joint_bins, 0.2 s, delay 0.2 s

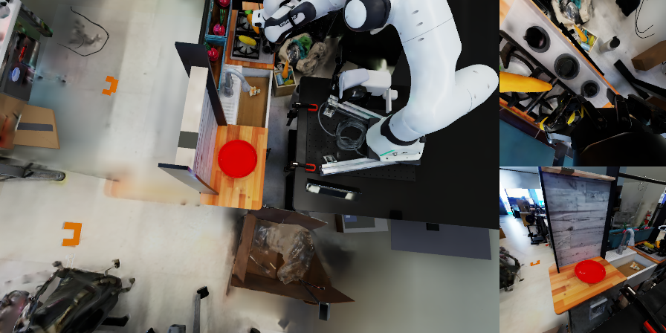R joints -50 67 8 -80 -14 146 -83, 503 -469 37, -1 1 -100, -73 68 1, 57. Camera 507 392 1144, 1 -21 -98, -99 -13 2

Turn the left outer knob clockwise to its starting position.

128 128 128 128 128 128 128 164
